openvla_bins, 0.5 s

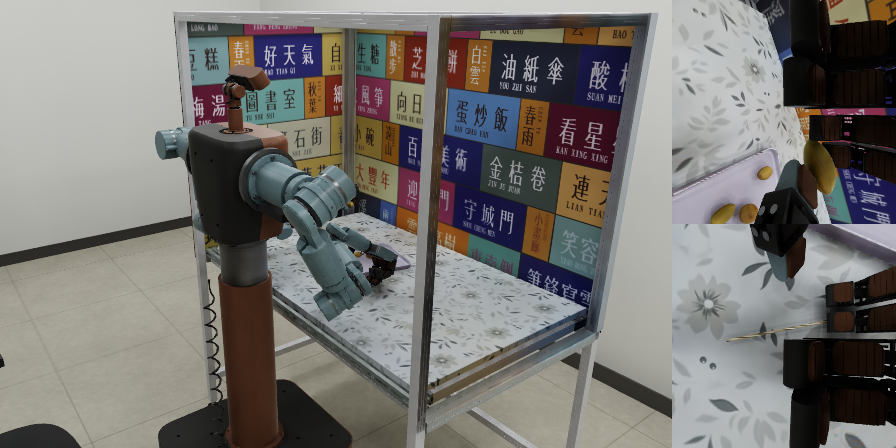R 88 176 1911, -41 91 6, -83 -35 -43, 38, tips -73 -74 108, -78 -121 115, -57 -134 113, -14 -82 62, 5 -92 53. L 54 -68 2162, 47 75 47, 70 -64 32, 13, tips -70 84 97, -73 117 109, -43 108 98, -12 83 62, 8 92 53. Camera 851, 0 -94 -34

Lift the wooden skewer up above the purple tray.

127 131 130 128 128 128 70 128 128 128 128 128 128 128 128 128 128 128 128 128 128 128 128 128 128 128 128 128 20 128 128 128 128 128 128 128 128 128 128 128 128 128 128 128
